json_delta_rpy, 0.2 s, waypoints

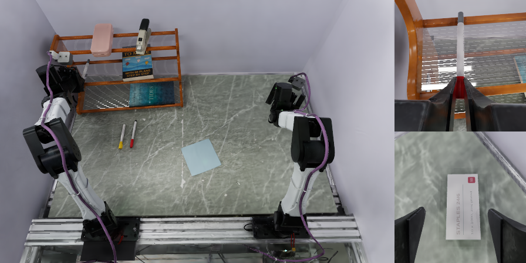R 530 -403 78, 76 -50 -42, -55 -84 0, 83. L 573 481 179, 94 -2 -34, -2 -100 0, 12. Camera -135 4 952, 50 -1 -86, -1 -100 1

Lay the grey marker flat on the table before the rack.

{"right": {"position": {"x": -0.2, "y": 0.4, "z": 0.1}, "rotation": {"roll": 0.0, "pitch": -0.2, "yaw": 0.0}}, "left": {"position": {"x": 0.0, "y": 0.5, "z": 3.0}, "rotation": {"roll": 0.0, "pitch": 0.0, "yaw": 0.1}, "grip": 0.02}}
